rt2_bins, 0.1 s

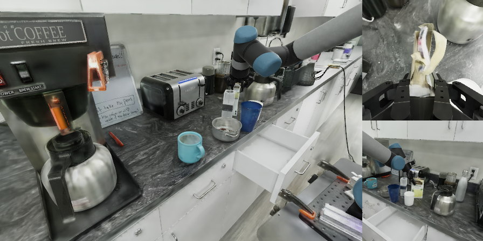R 610 -18 137, 33 -38 -86, -75 -66 0, 28. Camera 47 639 425, 75 -44 -49, -52 -85 -2

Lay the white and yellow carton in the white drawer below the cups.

0 128 128 132 128 128 128 171
